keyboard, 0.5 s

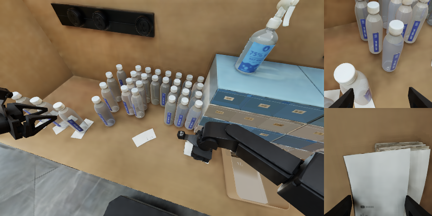R 170 510 164, -2 100 -1, 37 2 93, 59. L -393 337 233, 46 53 71, 84 0 -54, 61. Base. Camera 571, 2 78 62, 100 -3 0

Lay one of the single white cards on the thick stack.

R> d15 f5 w19 x6 L> z2
